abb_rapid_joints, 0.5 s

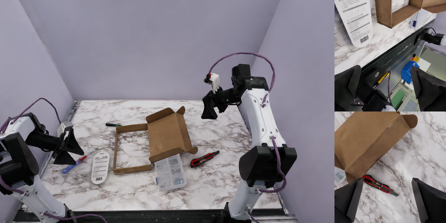R joints -4 102 115 -73 -38 -46, 395 -247 295, 43 60 -68, 80 -60 -2, 80. L joints 29 105 81 -88 47 30, 251 326 156, 11 -76 -64, 11 -63 77, 80. Camera -126 -44 816, 70 -3 -71, -2 -100 2
T_ROB_R: MoveAbsJ [-3.6,101.7,115.2,-72.7,-38.3,-46.2], vmax, fine, tool0;
T_ROB_R: g_MoveTo 79.5;
T_ROB_L: MoveAbsJ [29.1,105.3,80.8,-88.3,46.7,30.3], vmax, fine, tool0;
T_ROB_L: g_MoveTo 79.8;

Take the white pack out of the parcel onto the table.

Stop;
